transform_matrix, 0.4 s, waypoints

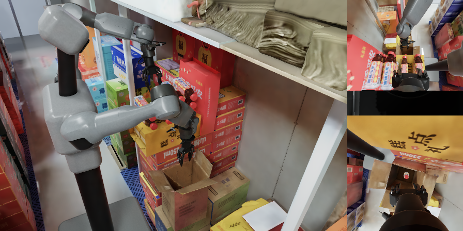R 489 -158 436, -1 1 -100, 96 29 0, 62. L 427 97 786, 3 -34 -94, -100 -9 0, 65. Camera -7 -1054 1428, 36 75 -55, 90 -43 0
right matrix: -0.290 0.957 -0.007 0.489 0.957 0.290 0.009 -0.158 0.010 -0.004 -1.000 0.436; gripper: 0.062
left matrix: 0.085 -0.996 0.031 0.427 -0.935 -0.090 -0.344 0.097 0.345 0.000 -0.939 0.786; gripper: 0.065

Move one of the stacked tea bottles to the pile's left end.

right matrix: -0.294 0.956 0.003 0.492 0.956 0.294 0.004 -0.160 0.003 0.004 -1.000 0.477
left matrix: 0.085 -0.996 0.031 0.427 -0.935 -0.090 -0.343 0.097 0.344 0.000 -0.939 0.786; gripper: 0.066
